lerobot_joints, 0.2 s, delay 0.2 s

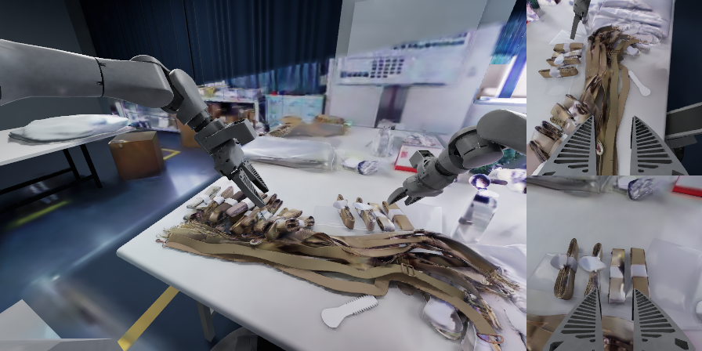R joints -29 -67 -44 -77 86 -67 -14, 414 -482 155, 54 -2 -84, -4 -100 0, 55. L joints -29 48 115 -94 -57 20 -61, 267 26 284, -5 -58 -82, -99 15 -5, 61. Base. Camera -239 24 608, 89 0 -46, -1 -100 -1
{"right_j1.pos": -28.8, "right_j2.pos": -66.8, "right_j3.pos": -43.9, "right_j4.pos": -77.1, "right_j5.pos": 86.1, "right_j6.pos": -67.0, "right_j7.pos": -14.1, "right_grip.pos": 46, "left_j1.pos": -29.2, "left_j2.pos": 47.6, "left_j3.pos": 115.0, "left_j4.pos": -94.0, "left_j5.pos": -57.3, "left_j6.pos": 20.0, "left_j7.pos": -60.7, "left_grip.pos": 51, "forward.pos": 0.0, "left.pos": 0.0, "turn_left.pos": 0.0}

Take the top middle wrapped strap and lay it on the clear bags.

{"right_j1.pos": -28.7, "right_j2.pos": -67.0, "right_j3.pos": -43.9, "right_j4.pos": -77.1, "right_j5.pos": 86.1, "right_j6.pos": -67.1, "right_j7.pos": -14.0, "right_grip.pos": 46, "left_j1.pos": -29.2, "left_j2.pos": 47.6, "left_j3.pos": 115.0, "left_j4.pos": -94.0, "left_j5.pos": -57.3, "left_j6.pos": 20.0, "left_j7.pos": -60.7, "left_grip.pos": 52, "forward.pos": 0.0, "left.pos": 0.0, "turn_left.pos": 0.0}
